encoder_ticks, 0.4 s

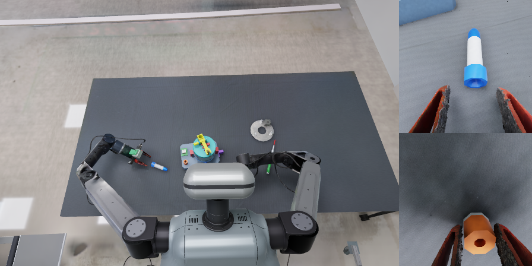R joints 9 146 -50 -32 -91 -118, 277 -135 19, -3 4 -100, -54 84 5, 24. L joints -11 131 -123 -50 83 123, 373 347 37, -32 -77 -55, -92 39 -1, 41. Camera 23 44 1189, 40 1 -92, -3 -100 -2
2154,3712,1479,1683,1014,710,24,1918,3537,650,1476,2989,3447,41

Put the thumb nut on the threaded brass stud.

2178,3712,1497,1707,1007,727,0,1918,3537,650,1476,2989,3447,43
